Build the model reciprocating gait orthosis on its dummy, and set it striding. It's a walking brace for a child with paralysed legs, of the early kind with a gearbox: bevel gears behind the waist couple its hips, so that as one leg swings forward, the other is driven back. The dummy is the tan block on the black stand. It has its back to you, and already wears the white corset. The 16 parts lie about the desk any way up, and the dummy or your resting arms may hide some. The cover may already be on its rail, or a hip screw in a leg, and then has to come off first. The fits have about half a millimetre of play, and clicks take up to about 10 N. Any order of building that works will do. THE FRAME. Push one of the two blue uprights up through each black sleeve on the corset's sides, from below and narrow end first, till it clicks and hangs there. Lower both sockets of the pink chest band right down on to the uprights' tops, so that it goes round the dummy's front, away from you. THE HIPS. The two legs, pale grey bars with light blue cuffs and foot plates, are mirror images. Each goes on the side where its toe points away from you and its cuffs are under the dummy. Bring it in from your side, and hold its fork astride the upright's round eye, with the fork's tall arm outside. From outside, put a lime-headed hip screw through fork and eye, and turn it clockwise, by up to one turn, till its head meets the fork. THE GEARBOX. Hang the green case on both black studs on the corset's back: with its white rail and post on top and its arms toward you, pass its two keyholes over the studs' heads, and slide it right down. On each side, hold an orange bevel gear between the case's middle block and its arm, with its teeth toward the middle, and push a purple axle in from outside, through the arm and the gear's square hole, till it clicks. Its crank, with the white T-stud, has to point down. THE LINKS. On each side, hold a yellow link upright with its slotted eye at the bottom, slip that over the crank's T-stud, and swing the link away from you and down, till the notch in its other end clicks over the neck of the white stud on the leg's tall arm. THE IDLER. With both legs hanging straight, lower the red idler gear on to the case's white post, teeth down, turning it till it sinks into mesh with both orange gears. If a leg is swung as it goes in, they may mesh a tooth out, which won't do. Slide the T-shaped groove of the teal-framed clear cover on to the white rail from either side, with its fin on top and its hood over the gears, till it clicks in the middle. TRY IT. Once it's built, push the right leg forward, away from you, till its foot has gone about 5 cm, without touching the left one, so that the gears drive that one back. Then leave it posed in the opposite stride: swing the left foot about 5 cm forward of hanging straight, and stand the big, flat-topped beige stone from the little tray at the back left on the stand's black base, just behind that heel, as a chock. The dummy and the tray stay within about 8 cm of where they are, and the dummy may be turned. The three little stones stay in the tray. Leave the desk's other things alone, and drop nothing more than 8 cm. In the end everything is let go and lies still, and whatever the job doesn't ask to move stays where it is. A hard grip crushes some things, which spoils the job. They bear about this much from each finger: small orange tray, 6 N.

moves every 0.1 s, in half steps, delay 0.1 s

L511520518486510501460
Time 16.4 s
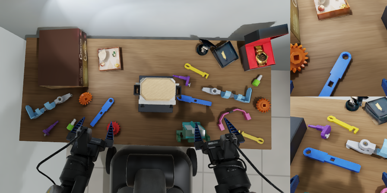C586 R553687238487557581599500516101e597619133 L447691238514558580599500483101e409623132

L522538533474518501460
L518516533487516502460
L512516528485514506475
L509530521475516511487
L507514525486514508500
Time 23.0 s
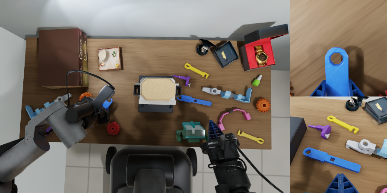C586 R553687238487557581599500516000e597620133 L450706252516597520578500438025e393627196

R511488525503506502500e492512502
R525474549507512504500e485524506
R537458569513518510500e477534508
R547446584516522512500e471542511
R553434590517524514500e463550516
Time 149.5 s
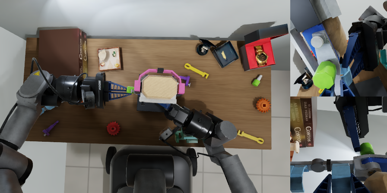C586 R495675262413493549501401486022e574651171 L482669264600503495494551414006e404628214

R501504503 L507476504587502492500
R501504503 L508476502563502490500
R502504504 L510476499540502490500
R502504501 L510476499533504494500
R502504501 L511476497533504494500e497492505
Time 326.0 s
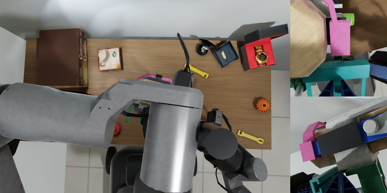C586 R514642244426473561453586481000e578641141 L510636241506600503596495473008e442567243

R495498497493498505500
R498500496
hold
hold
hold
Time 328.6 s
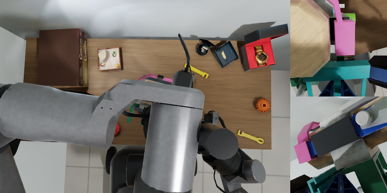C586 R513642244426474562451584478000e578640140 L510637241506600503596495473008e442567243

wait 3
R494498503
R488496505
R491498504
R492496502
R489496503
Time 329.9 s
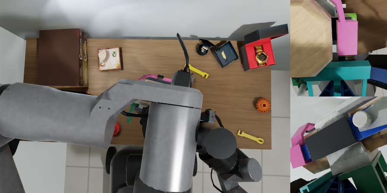C586 R510642246426474562451584477000e578641142 L510637241506600503596495473007e442567243

R489494503
R490494501 L508500498
R493494501 L511502497
R493496501 L515502494
R493496501 L519502495
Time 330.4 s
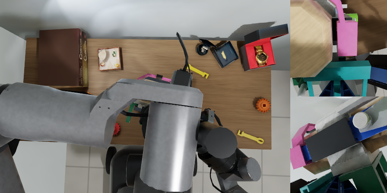C586 R510642246426474562451584477000e578641142 L509637241504600503596497474007e442567243

R493496501 L522502494
R492496498 L523502492
R491496500 L523502492498502495493
R491496500 L521500491499502493493
R491494500 L521500491499502493493
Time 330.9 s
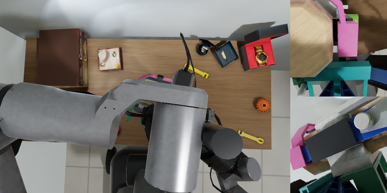C586 R510642246426474562451584477000e578641142 L510637241503600504596498474007e443566243

R491494500 L520502493498502495493
R491496500 L520502493498502495493
R491496500 L520500493498502495493
R491494500 L520500493498502495493
R491494500 L520500493498502495493
R491496500 L520500493498502495493
R491496500 L520502493498502495493
R491494500 L520502493499502493493
R491494500 L521500491499502493493
R491496500 L520500493498502495493
R491496500 L520500493498500495493
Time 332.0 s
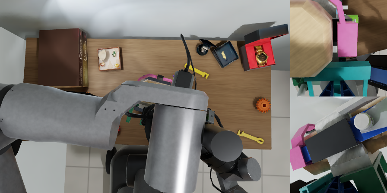C586 R510642246426474562451584477000e578641142 L510637241503600504596498474007e443566243

R491494500 L520500493498500495493
R492494498 L517500494498502495493
R494496499 L513500494498502495493
R494496499 L512500495498502495493
R494494499 L506500497498502495493
R494494499 L504500498
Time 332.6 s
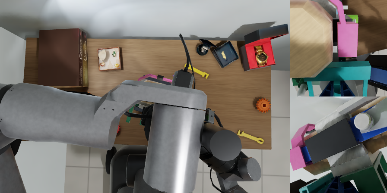C586 R510642246426474562451584477000e578641142 L509637241505600504596496474007e442566243

R496496500 L503500499
R496496500 L504500498
R496496500 L504502498
R496496500 L505502498
R497496498 L505502498
R497496498 L505502498
R496496500 L504500498
R496496500 L504500498
R497496498 L505502498
R497496498 L505502498
R496496500 L505502498
R496496500 L505502498
R497496498 L505502498
R497496498 L504502498
R496496500 L504500498
R496496500 L501502498
R497496498
R497496498 L499502497
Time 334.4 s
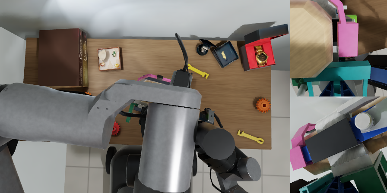C586 R510642246426474562451584477000e577641142 L509637241506600503596495473007e441567243

R497496498 L499502497498500499517
R498498499 L501502498498500499517
R498498499 L503500499500500500513
L503496502
hold
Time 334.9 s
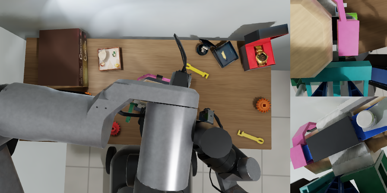C586 R509641246426473562451584478000e577641142 L509637241506600503596495473023e440566243

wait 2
L500474500
L500450500501498498500
L501460503504482493500
L499484502504468489500
L497496501502464488500
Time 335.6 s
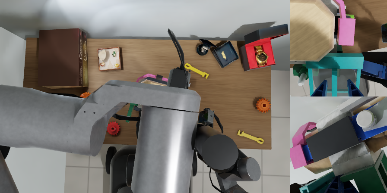C586 R509641246426473562451584478000e577641142 L509630241510599505599491486023e438563242

L499496502500464488500
L501494503499466490500
L502492501497466489500
L503492502494464490500
L503492502493464492500
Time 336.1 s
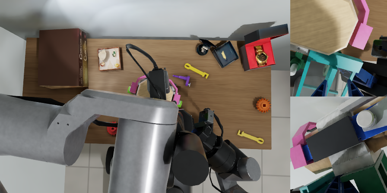C586 R509641246426473562451584478000e577641142 L510629241517598508596481520023e433562241

L503492502492466493500
L505492503491466492500e490508501
L507494504491464492500e492510502
L507496504490464494500
L507496504487464495500
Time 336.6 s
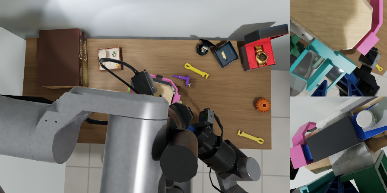C586 R509641246426473562451584478000e577641142 L512627241521598506583479552023e431562240

L507496504487464495500
L506498506489464496500
L507500504488466498500
L507504504488464498500
L507506504488464498500
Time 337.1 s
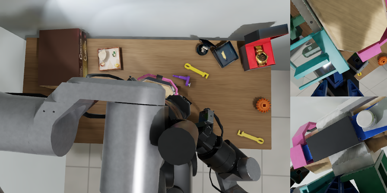C586 R509641246426473562451584478000e577641142 L514627242524597502559484579023e431562240

L508510502489466499500
L508510502491470500500
L503508502494480499500
L503508502496484500500e502512505
L502510501496482500500e502512504
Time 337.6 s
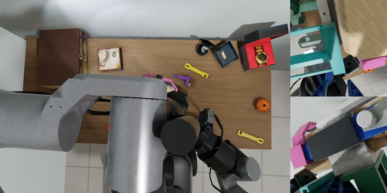C586 R509641246426473562451584478000e577641142 L516629243524597501537490592023e431563240

L503510499494482499500
L503510502496484500500
L502508501497490501500
hold
hold
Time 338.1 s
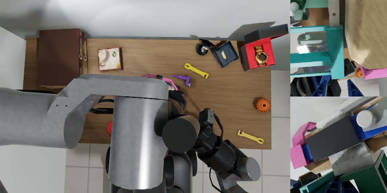C586 R509641246426473562451584478000e577641142 L516630243525597500527493596023e432564241

hold
L502510501496502500500
L503516502491502500500
L503518502489500499500
L502510501494500499500
L500508500
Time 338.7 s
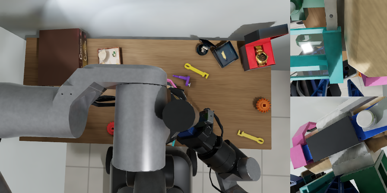C586 R509641246426473562451584478000e577641142 L517633244525597495528497596023e432567242

L501510498
L503512499
L501508498
L501508498
L501510498
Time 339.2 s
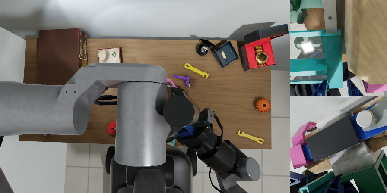C586 R509641246426473562451584478000e577641142 L517635244525597495528498596023e432568242

L501510498
L501504498
hold
L500502500500500500483
L500502500500500500483
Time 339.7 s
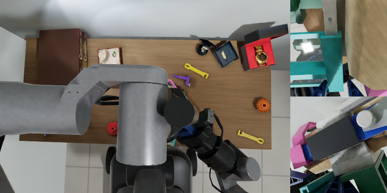C586 R509641246426473562451584478000e577641142 L518636244525597495528498596017e433568243

L500500500500500500490
L500500500500500500490
L500500500500500500490
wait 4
L500502500
L499504497
L499504497
L499504497
L502504497
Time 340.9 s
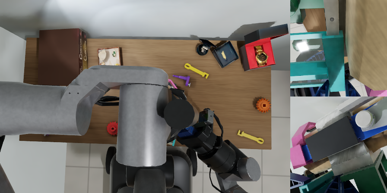C586 R509641246426474562451584478000e577641142 L518636244525597495528497596017e433568243

L505504496
L506504497
L509502496
L507502495
L507502495
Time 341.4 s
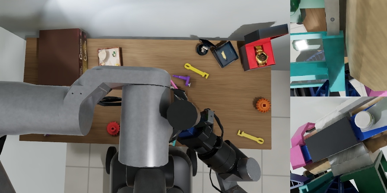C586 R509642246426474562451584477000e577641142 L518636244525597495527498596017e433568243

L506502497
L506502497
L505502496
L506502494
L506502497
L506500497
L506500497
L505502496
L505502496
L506500497
L506500497
R501498498 L505502496
R505498496 L502502497
R507500495
R505498496
R508498498 L498500499
R511500497
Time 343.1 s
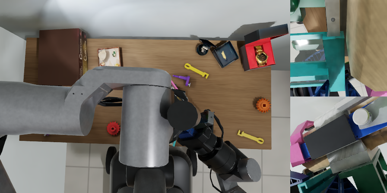C586 R510642244426474561451584477000e577641141 L518637243525597495528498596017e433568243

R513500498 L495500502
R512500500 L495500502
R508502502
R505502503
R505502503
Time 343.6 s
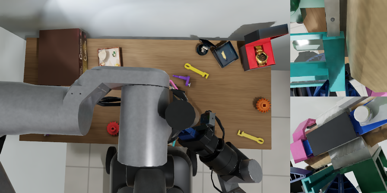C586 R511642244425473561451584478000e578640141 L518637243525597495528498596017e433568243

R505502503
R507502504
R505502503
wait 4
L501500498503502502490
L499502497
L502502497504502500490
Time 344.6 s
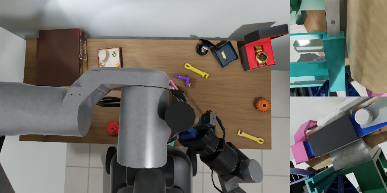C586 R511642244426473561451584478000e578640141 L518637243525597496529497596017e433568243

L504502498
L505500498
L505500498
L508500498
L508500498
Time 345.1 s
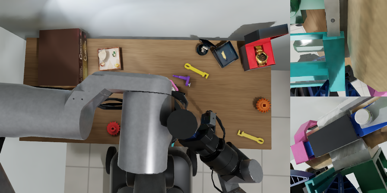C586 R511642244426473562451584478000e578640141 L518637243524597497529496596017e433568243

L508500498
L506500497
L505500498
hold
hold
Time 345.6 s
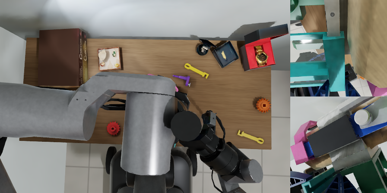C586 R511642244426473562451584478000e578640140 L519637242525597497529495596017e435568243

hold
R505500496 L505500498
R509502492 L505500498
R512504491 L505500498
R509504492 L505500498
R508506493 L505500498
R508506493 L505500498
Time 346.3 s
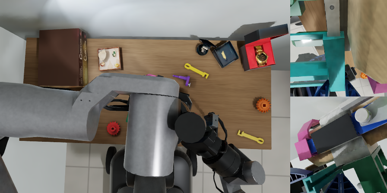C586 R513642242426473561451584478000e578639139 L520637242525597497529495596017e436568243

R508506493 L503500499
R508506493 L503500499
R508504493 L505500498
R507504495 L505500498
R507504495
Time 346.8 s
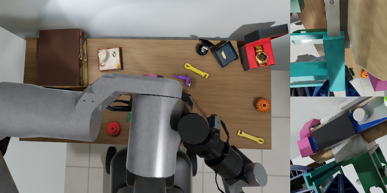C586 R515643241426473562451584478000e578638138 L521637242525597497529495596017e436568243

R508506493 L503500499
R508506493 L504500500
R508504493 L504500498
R507504492 L503500499
R506506494 L503500499
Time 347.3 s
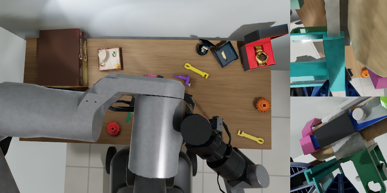C586 R517644239426473562451584478000e578638137 L522637242525597497529495596017e437568243

R504504498
hold
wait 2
L505500498
L511500497
L514500496
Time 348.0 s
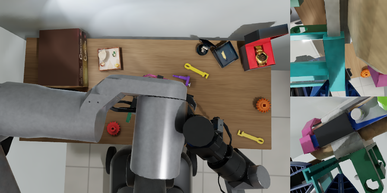C586 R518644239426473562451584478000e579637137 L523637241525597497529495596017e438568243

L511500497
L508500498
L510500499
L510498499
L507498499
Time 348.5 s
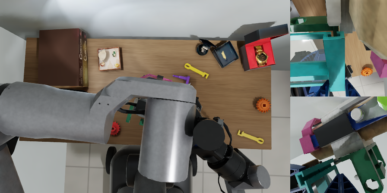C586 R518644239426473562451584478000e579637137 L526637240525597497529496596017e441567243

L504500500
hold
hold
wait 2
L500468500
L500438500
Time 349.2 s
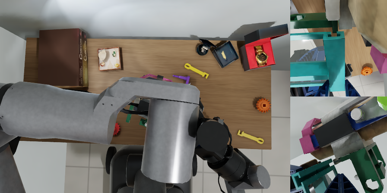C586 R518644239426473562451584478000e579637137 L526635240524597497529496596017e441567243

L522422517503502483490
L542426531502502469490
L541428542500498463490
L534428549498496462490
L520430562498492462490
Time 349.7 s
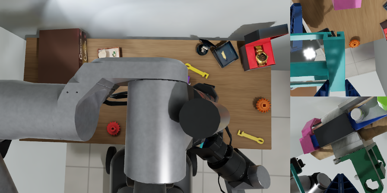C586 R518644239426473562451584478000e579637137 L535616248547588498528488595017e435566242

L509432569500490463490
L494446568499488469490
L484460565499486474490e458534497
L479466562499486477490e463536497
L472474562497486480490
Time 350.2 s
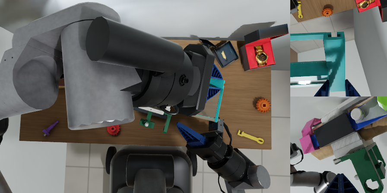C586 R518644239426473562451584478000e579637137 L534602264569572504513482597017e425572241

L464484563498486483490
L460488562497486485490
L473492540499490490490
L469502538498488492490
L459508544496486491490
